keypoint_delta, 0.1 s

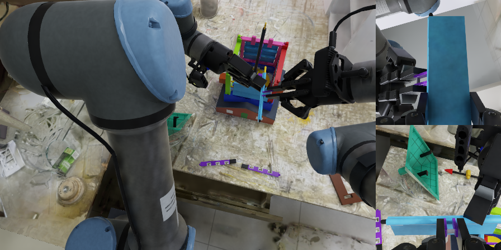R 137 535 308, -72 62 31, 18 -26 95, 13. L 119 562 349, 76 4 -65, 15 96 23, 40. Camera 885, -12 91 40, 99 13 0

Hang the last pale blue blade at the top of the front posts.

R499500500500503489504497511 L500500500494462490506538508
